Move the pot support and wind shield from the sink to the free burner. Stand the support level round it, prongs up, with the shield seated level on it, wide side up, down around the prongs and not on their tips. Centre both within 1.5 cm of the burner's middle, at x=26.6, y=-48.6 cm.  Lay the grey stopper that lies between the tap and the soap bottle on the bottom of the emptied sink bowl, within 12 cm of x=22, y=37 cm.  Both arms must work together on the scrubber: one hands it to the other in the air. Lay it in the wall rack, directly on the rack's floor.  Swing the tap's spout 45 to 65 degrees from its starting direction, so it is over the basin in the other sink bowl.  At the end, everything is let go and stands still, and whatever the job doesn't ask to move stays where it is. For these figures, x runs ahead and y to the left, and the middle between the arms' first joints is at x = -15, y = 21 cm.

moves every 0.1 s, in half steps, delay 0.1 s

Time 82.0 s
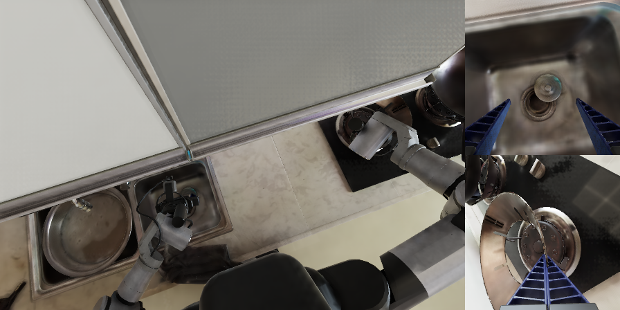C572 R637711330558577527461555426002e619621255 L446746282491584554599501516097e421688191

L492434491506504500500
L493454496506502500500
L497480495
L499494498
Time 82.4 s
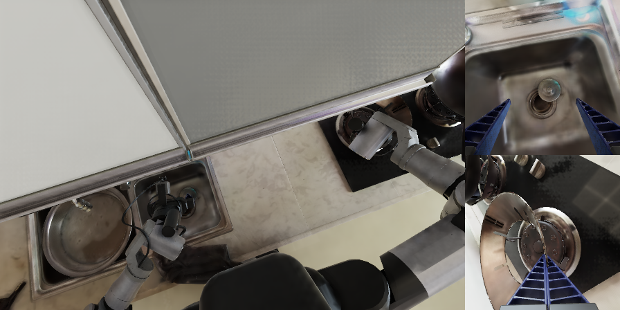C572 R637711330558577527461555426002e619621255 L445736281492582557599500514097e416686189

hold
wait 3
R504512501500498500499
R508522500500496500499
R504530499
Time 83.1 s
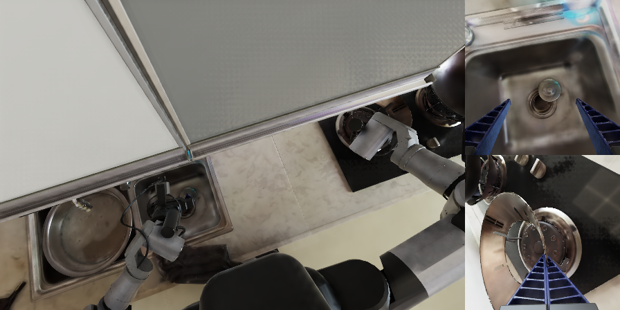C572 R638713330558577528462555426002e619622256 L445736280492582557599500514097e416685188

R500532500
R493522496
R491508489
R487504488
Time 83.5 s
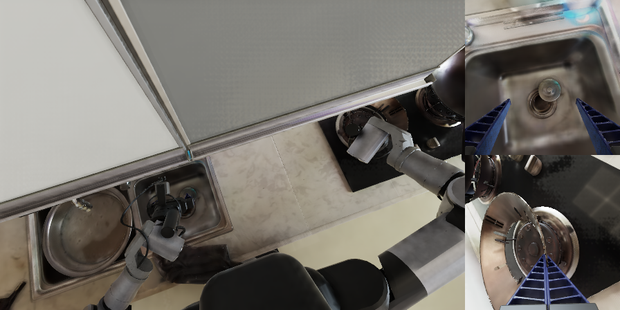C572 R637717329558577528462555426002e619624256 L445736280492582557599500514097e416685188

R489506488501498498499
R489510488504498495499
R489514486506500495499
R489516488504498495499
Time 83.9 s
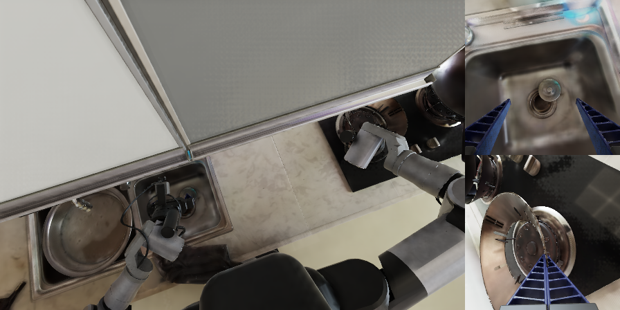C572 R636718327560574530464559428002e619624256 L445736280492582557599500514097e416685188

R490516491504498495499
R490514491
R492514491503500497499
R495514494504500495499
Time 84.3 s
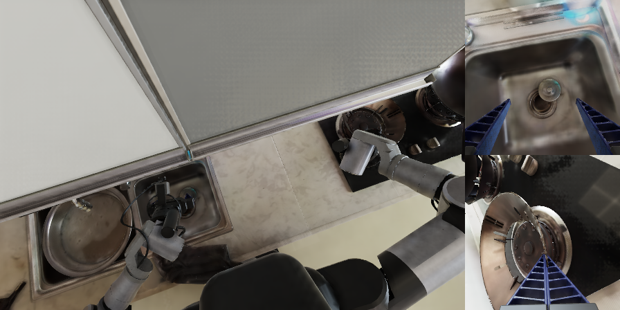C572 R635720326563571533466563430002e619626256 L445736280492582557599500514097e416685188

R493516494
R497508497
R497502497
hold
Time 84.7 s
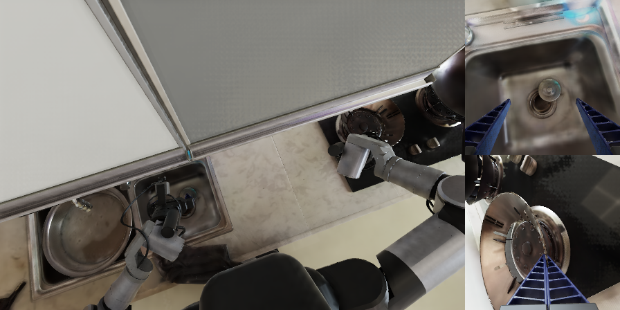C572 R635722325564570533467563430002e619628257 L445736280492582557599500514097e416685188

hold
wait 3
R501512498502498501499
R502522499502498499499
R504524499
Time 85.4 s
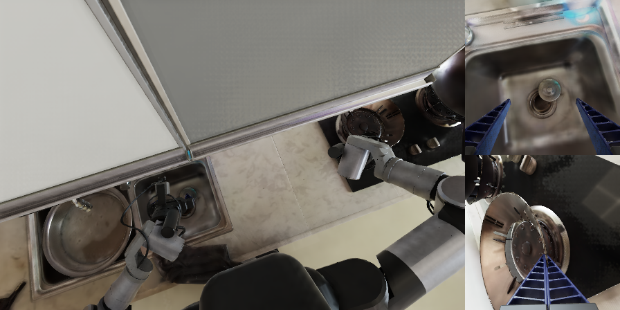C572 R635724325564569534468564430002e619628257 L445736280492582557599500514097e416685188

R507522504502500499499
R507516504
R506512502
R505504504
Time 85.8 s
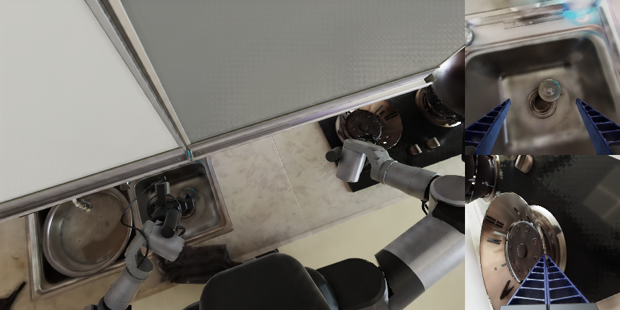C572 R635728325564569535468565431002e618631258 L445736280492582557599500514097e416685188

R503500503
R501500502500500500524
R501500502500500500524
R501500502500500500516
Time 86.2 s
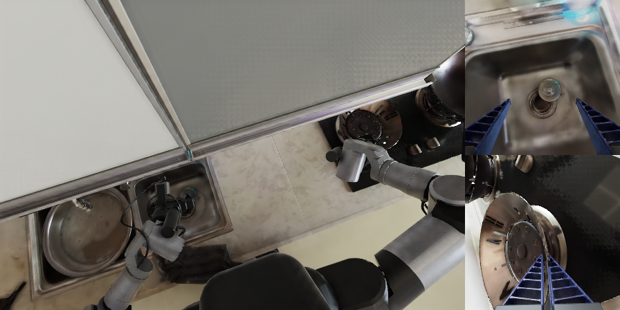C572 R636728325564568535469565431022e618631258 L445736280492582557599500514097e416685188

hold
hold
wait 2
R484484491
R468466482
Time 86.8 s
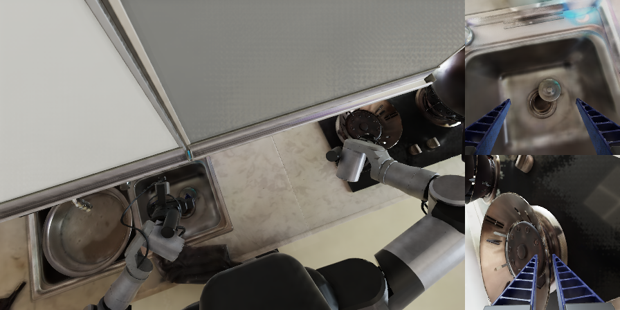C572 R635727325564568535468565431024e619630257 L445736280492582557599500514097e416685188

R458446481502500501510
R454432480502498501510
R459414484502498501531
R463404485500498500526
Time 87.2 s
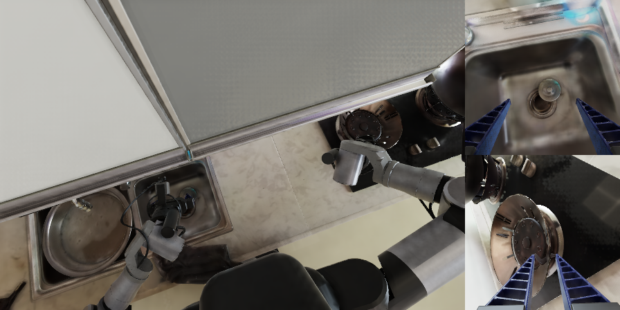C572 R627713320564568535468565431045e620623255 L445736280492582557599500514097e416685188

R473422492502498501524
R480448496502500501512
R490474497500500500506
R495490503
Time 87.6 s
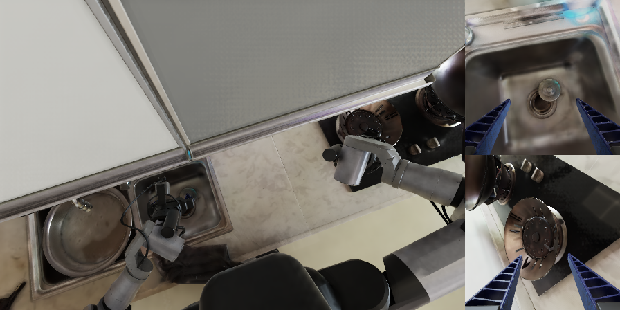C572 R623702319564568535468565431069e621617253 L445736280492582557599500514097e416685188

hold
hold
hold
hold
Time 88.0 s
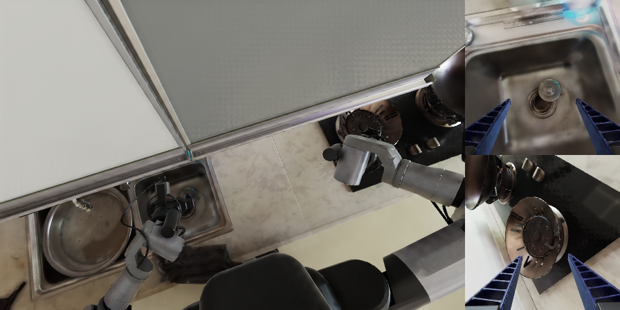C572 R623702319564568535468565431069e621617252 L445736280492582557599500514097e416685188

hold
hold
hold
hold
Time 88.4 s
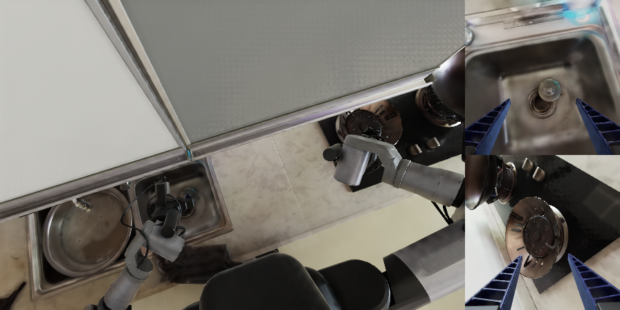C572 R623702319564568535469565431069e621617252 L445736280492582557599500514097e416685188

hold
hold
hold
hold
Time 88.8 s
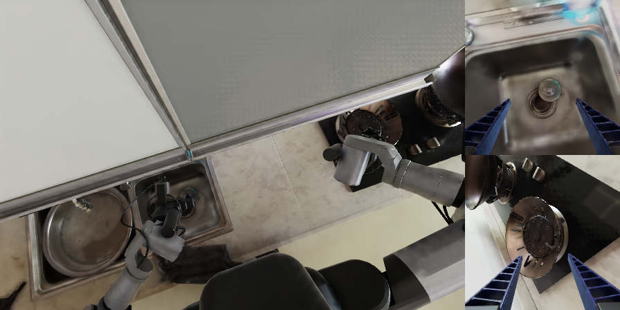C572 R623702319564568535469565431069e621617252 L445736280492582557599500514097e416685188

done
